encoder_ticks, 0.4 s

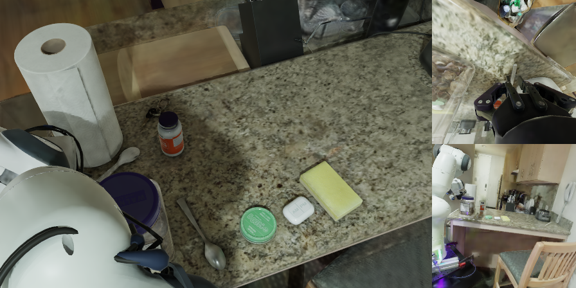R joints 5 17 49 -119 -51 130 100, 446 427 21, 43 -13 -89, 28 96 0, 26. Camera 146 -3 784, 53 25 -81, 41 -91 -1
2103,2243,2600,697,1464,3526,3183,26

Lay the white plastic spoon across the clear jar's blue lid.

2111,2252,2591,694,1443,3531,3200,0
